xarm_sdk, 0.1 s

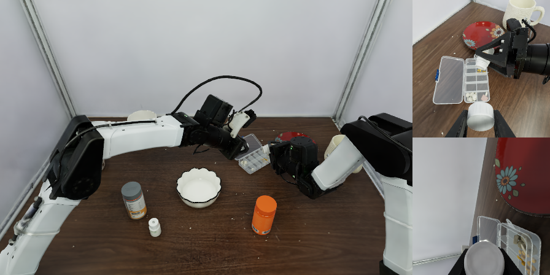R 469 -225 64, 92 26 -28, -23 -19 -95, 31. L 402 -111 128, 43 -66 -62, -84 -54 -1, 28. Camera -193 -8 648, 78 1 -63, 1 -100 0
right.set_servo_cartesian([469.5, -224.9, 64.2, -106.2, -6.8, -72.2])
right.set_gripper_position(296)
left.set_servo_cartesian([402.3, -111.0, 128.3, -179.2, -51.6, -58.1])
left.set_gripper_position(264)

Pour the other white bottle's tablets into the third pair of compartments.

right.set_servo_cartesian([471.4, -225.8, 57.9, -106.9, -8.1, -72.1])
right.set_gripper_position(0)
left.set_servo_cartesian([401.7, -107.0, 103.6, -180.2, -48.0, -56.8])
left.set_gripper_position(0)
